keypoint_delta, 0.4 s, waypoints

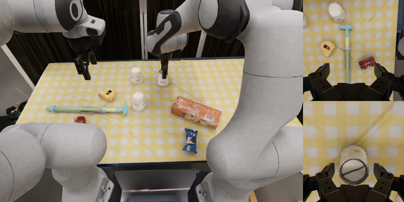R 64 661 778, 0 100 0, 2 0 -100, 74. L -233 441 533, 2 100 -1, -3 -1 -100, 85. Camera 739, -1 76 65, 100 1 0

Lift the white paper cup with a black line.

R500512501500499505500500496
